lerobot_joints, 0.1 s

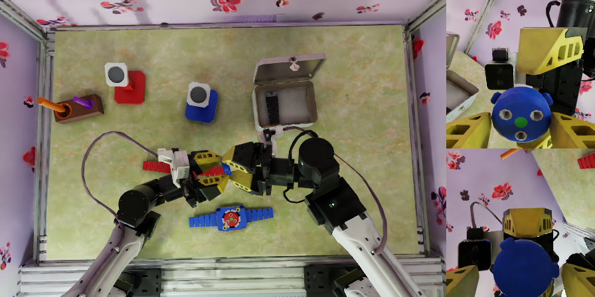R joints 26 90 63 2 -54 98, 321 8 258, 11 96 -25, -50 -16 -85, 61. L joints -24 91 37 63 46 -38, 320 23 251, 33 -94 9, -82 -23 53, 42. Camera 307 20 862, 9 0 -100, -2 -100 0
{"right_j1.pos": 26.1, "right_j2.pos": 90.4, "right_j3.pos": 63.4, "right_j4.pos": 2.1, "right_j5.pos": -54.3, "right_j6.pos": 98.2, "right_grip.pos": 66, "left_j1.pos": -24.3, "left_j2.pos": 91.3, "left_j3.pos": 36.9, "left_j4.pos": 62.5, "left_j5.pos": 46.1, "left_j6.pos": -37.6, "left_grip.pos": 45}

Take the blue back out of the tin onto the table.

{"right_j1.pos": 26.1, "right_j2.pos": 90.4, "right_j3.pos": 63.4, "right_j4.pos": 2.1, "right_j5.pos": -54.3, "right_j6.pos": 98.2, "right_grip.pos": 66, "left_j1.pos": -24.4, "left_j2.pos": 91.1, "left_j3.pos": 37.3, "left_j4.pos": 62.3, "left_j5.pos": 45.5, "left_j6.pos": -37.1, "left_grip.pos": 29}
